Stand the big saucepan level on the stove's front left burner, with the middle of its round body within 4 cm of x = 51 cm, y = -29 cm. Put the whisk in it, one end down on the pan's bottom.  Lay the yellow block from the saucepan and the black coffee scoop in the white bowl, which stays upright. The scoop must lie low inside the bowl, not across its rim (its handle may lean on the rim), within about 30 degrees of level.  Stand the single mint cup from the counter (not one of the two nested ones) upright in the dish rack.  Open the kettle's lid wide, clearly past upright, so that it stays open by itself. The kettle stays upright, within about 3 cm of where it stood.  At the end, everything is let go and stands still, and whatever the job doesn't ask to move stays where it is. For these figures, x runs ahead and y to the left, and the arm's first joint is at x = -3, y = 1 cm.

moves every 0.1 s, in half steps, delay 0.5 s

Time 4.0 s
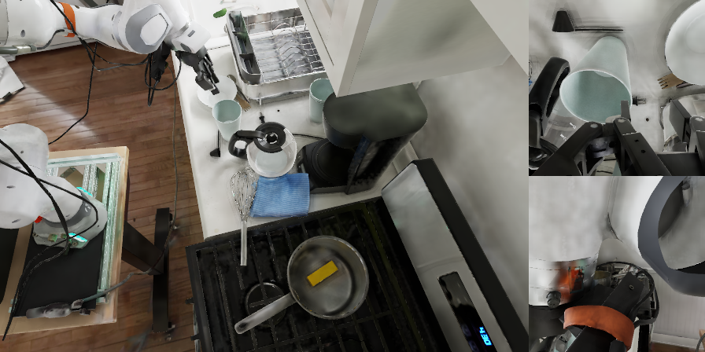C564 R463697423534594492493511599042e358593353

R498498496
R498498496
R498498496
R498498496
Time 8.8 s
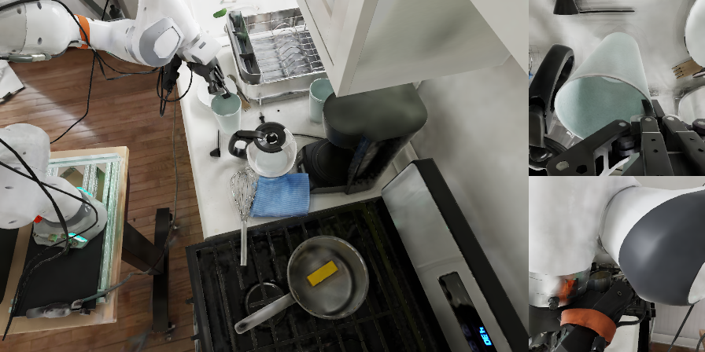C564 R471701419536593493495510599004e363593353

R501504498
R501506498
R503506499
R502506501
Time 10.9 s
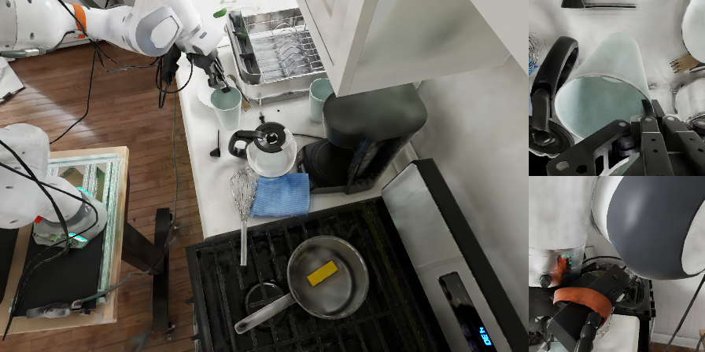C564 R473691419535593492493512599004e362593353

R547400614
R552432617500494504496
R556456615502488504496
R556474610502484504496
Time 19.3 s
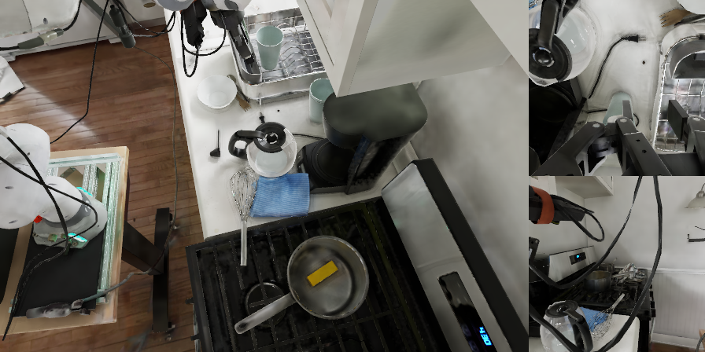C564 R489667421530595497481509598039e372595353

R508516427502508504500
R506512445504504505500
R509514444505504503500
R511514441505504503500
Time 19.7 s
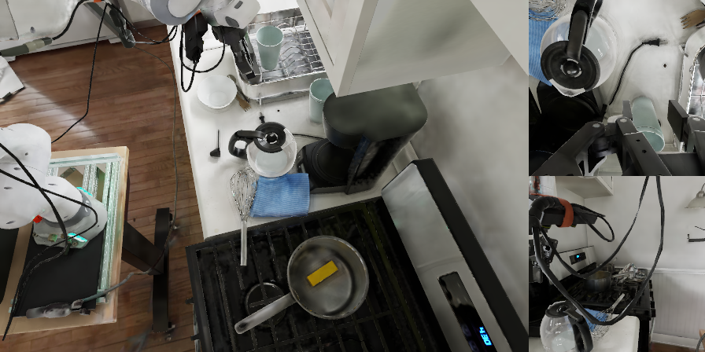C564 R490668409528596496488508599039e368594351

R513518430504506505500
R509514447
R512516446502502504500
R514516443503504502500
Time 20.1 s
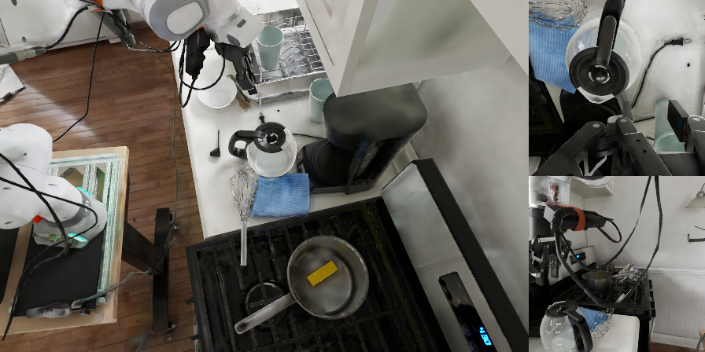C564 R491670397527596494496507600039e366593350

R518520433505506503500
R516516448505504503500
R517516447504504505500
R519518443502504504500
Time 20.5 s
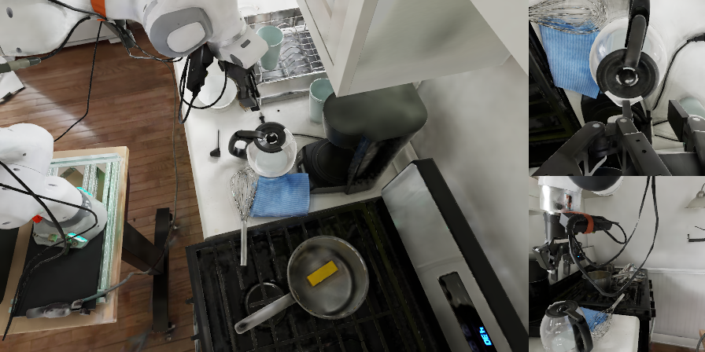C564 R493672386525597493503506600039e365593349

R521520436504506505500
R519518451
R523520448505504503500
R527524446505504503500
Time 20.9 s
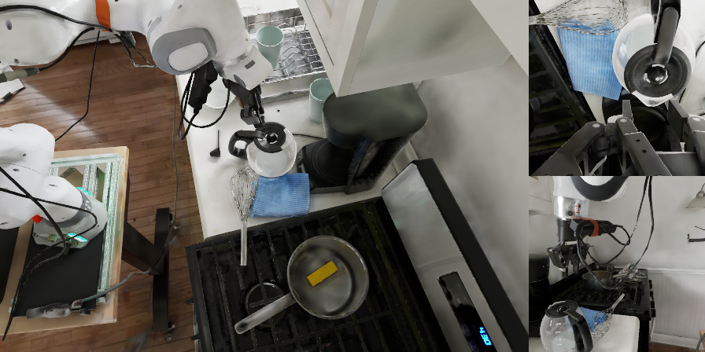C564 R495674374524597492510505599039e365593347

R530528436505506503500
R530526452505502503500
R532526449505504503505
R534526446505504503505
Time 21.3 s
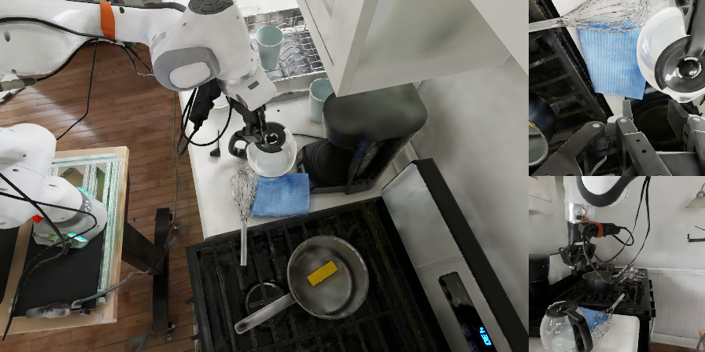C564 R497675363523597491518505598039e366593346

R536526435507506504500
R534520453505504503500
R536520449505504503500
R541520445507504504500
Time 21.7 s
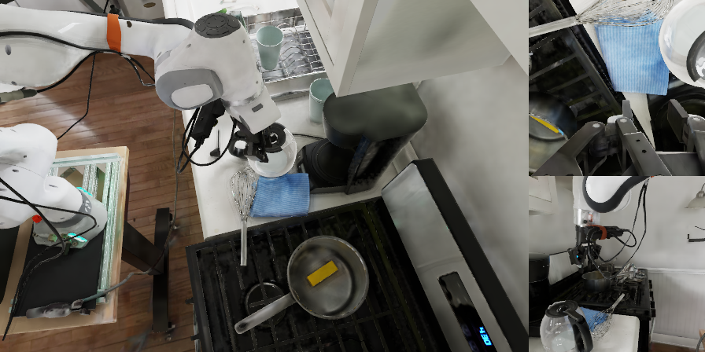C564 R499677352522597490525504597041e367593345

R546520434507506504500
R543518449507504504500
R544520448507504504500
R547522444507504504500
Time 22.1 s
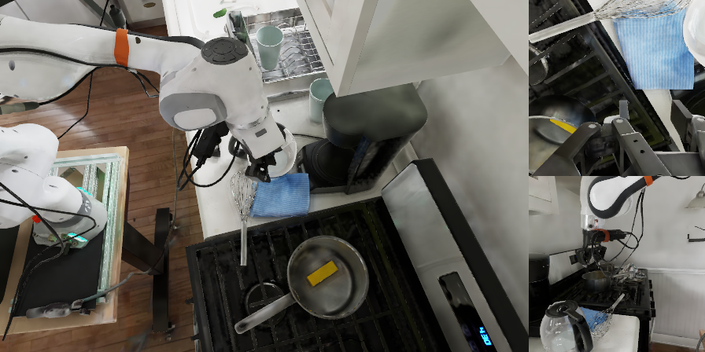C564 R500680340520597490532504595044e369594343

R548522434507506504500
R543520449505504503500
R545520446505504503500
R546522441507504504500
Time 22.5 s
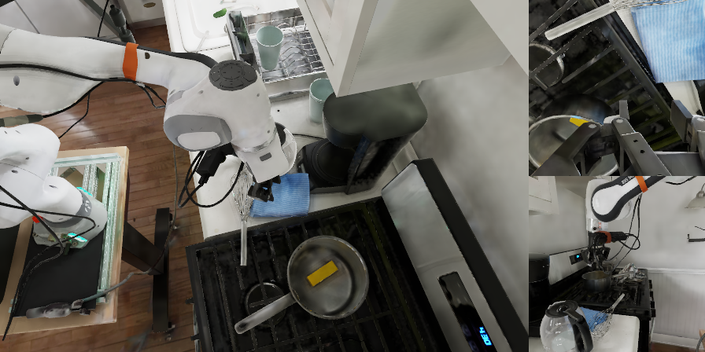C564 R503682329519598489539503592044e373594341

R548522431507506504500
R544520445507504504500
R545524443507500504500
R544524440505496503500
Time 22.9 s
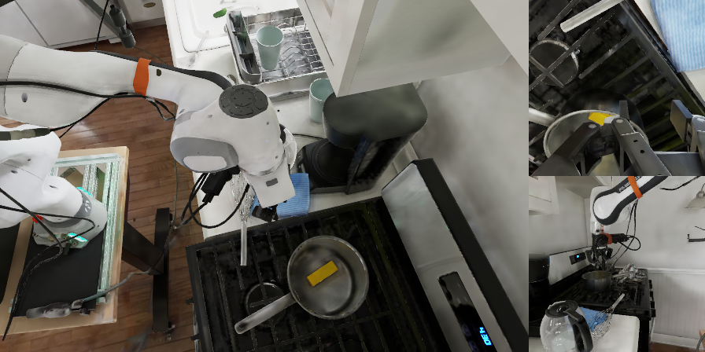C564 R505684318517598489545502589044e377596338

R546526430505494503500
R543522447505494503500
R545526443505492503500
R548528438506490501500
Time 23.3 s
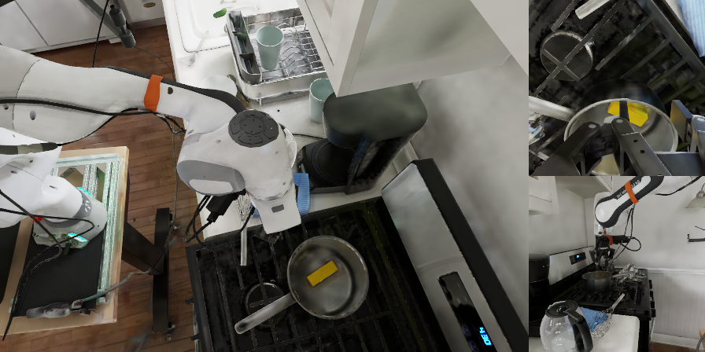C564 R508686307516598489551501586044e382597336

R550530427506490501500
R546526441506490501500
R547528440504490500500
R547528444504490500500
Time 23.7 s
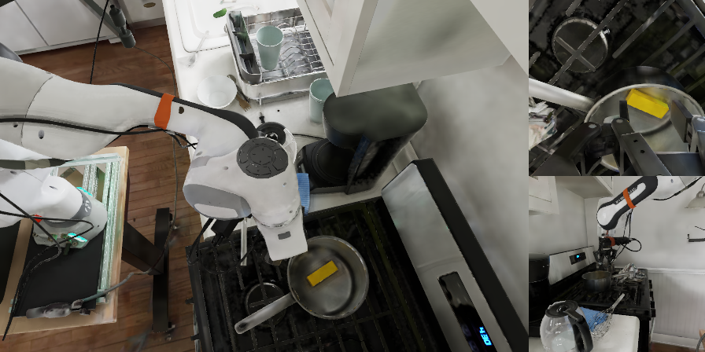C564 R510688296516598488553502585044e386599333

R548526445504490500500
R546526449504490500500
R542524463504490500500
R539522472506492501500
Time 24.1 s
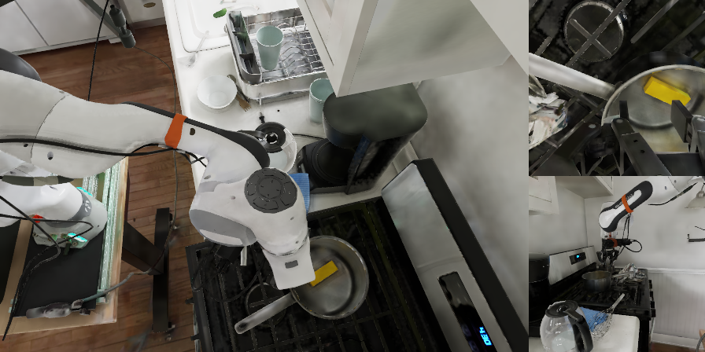C564 R512690285515598489553501585044e391602329

R537520478506492501500
R535518482506490501500
R531518484506490501500
R530518486505490503500
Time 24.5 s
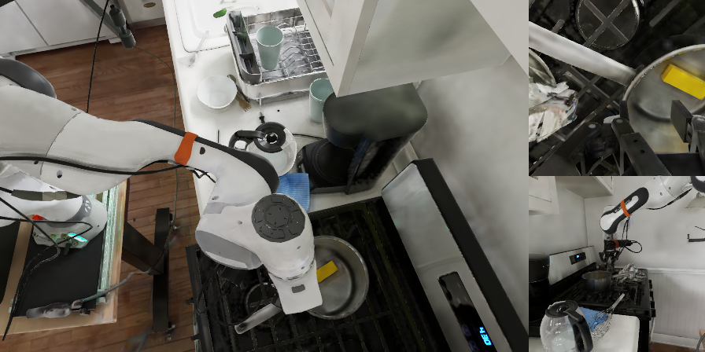C564 R515693276515598488553502585044e394604326

R529518487505492503500
R528518489505492503500
R524518491505490503500
R522516495505490503500
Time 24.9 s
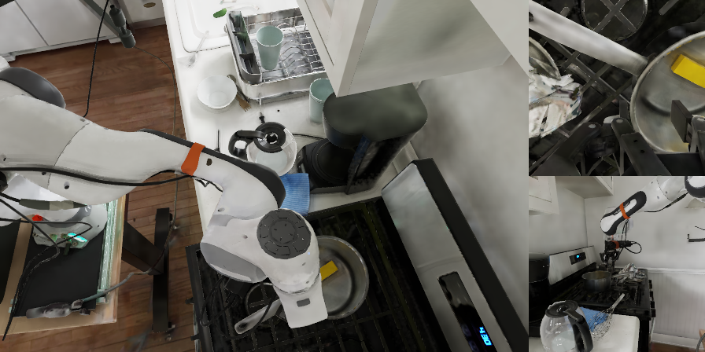C564 R517694272516598489553501585044e397606324

R521514501507490504500
R520512503507492504500
R519512507507492504500
R517514506507492504500
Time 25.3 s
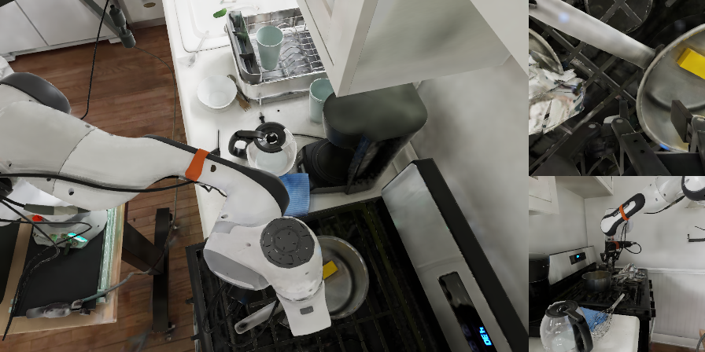C564 R518694270516598488553502585044e398608323

R517510506506492501500
R517504503504494500500
R511498502
R506494501
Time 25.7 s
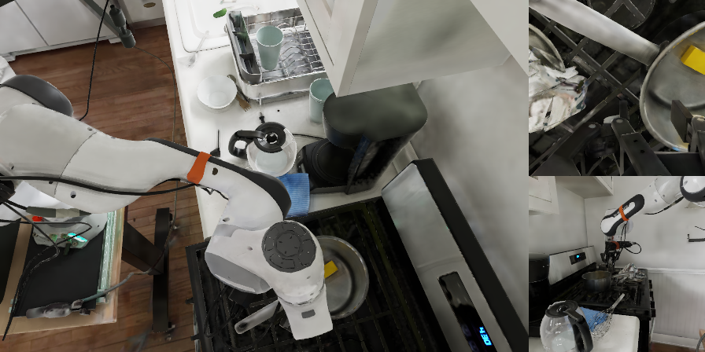C564 R518695269516598489552502585044e399609322

R501494503
R498496503
R496498502
R494500501
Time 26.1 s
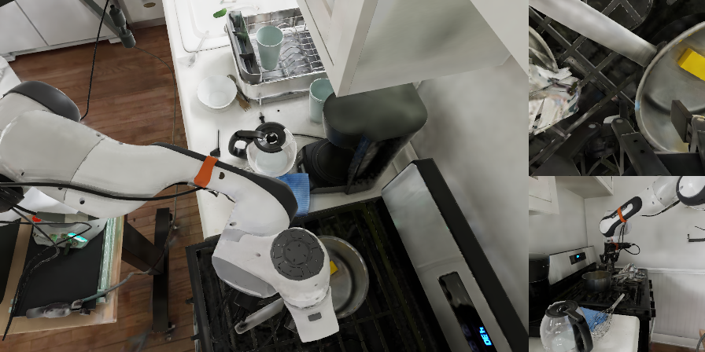C564 R520697269515599492549500587044e401610321

R494500501
R494500501
R494500501
R496500502
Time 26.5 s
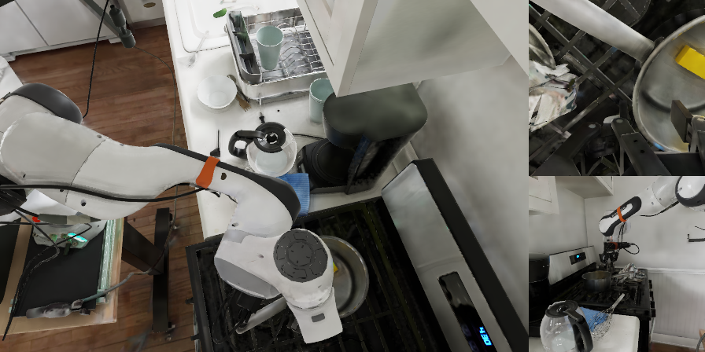C564 R521696269515599492549500587044e402611321

R496500502
R496500502
R496500502
R496500502
R496500502
R496500502
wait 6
R506514494
R508528491
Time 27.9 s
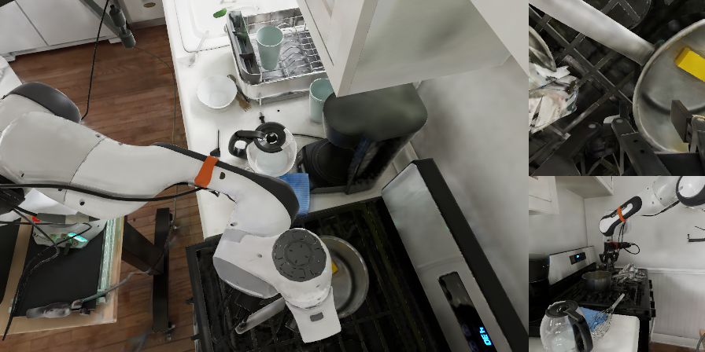C564 R520696270515599492549500587044e401610321

R514552485
R520570479
R524576477
R524572477
R522560480
R521546482
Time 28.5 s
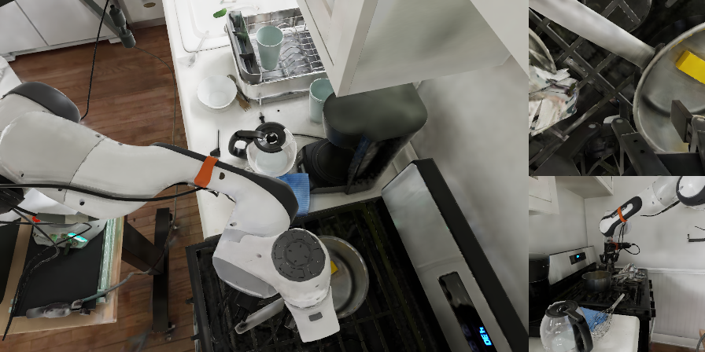C564 R519698270514599492549500587044e402611321

R517530484
R516516486
R514510485497500498460
R513506487497500498460
